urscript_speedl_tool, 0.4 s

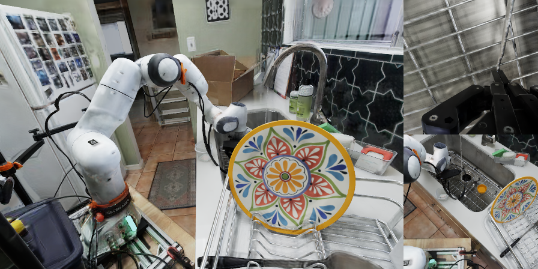R 112 646 908, -8 100 3, -95 -8 30, 3. Camera 697, -5 44 90, 99 12 0

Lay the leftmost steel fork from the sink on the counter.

speedl(in_tool([-0.002, 0.008, -0.095, 0.00, 0.00, 0.00]), a=5)
rq_move(255)
